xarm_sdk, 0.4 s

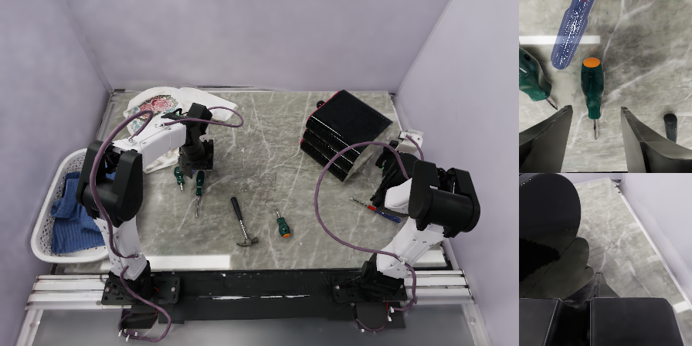R 410 -431 101, 95 -29 -11, -30 -96 0, 0. L 343 177 57, 18 -1 -98, 0 -100 1, 52. Camera -123 9 860, 50 -2 -86, -2 -100 2
right.set_servo_cartesian([410.0, -430.8, 100.6, 180.0, -83.6, -17.2])
right.set_gripper_position(0)
left.set_servo_cartesian([343.5, 177.2, 57.3, 179.5, -10.4, -0.1])
left.set_gripper_position(534)

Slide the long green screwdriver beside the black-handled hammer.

right.set_servo_cartesian([410.0, -430.7, 100.4, 180.0, -83.6, -17.2])
right.set_gripper_position(3)
left.set_servo_cartesian([336.5, 180.3, 35.9, 180.0, -9.4, -0.7])
left.set_gripper_position(540)
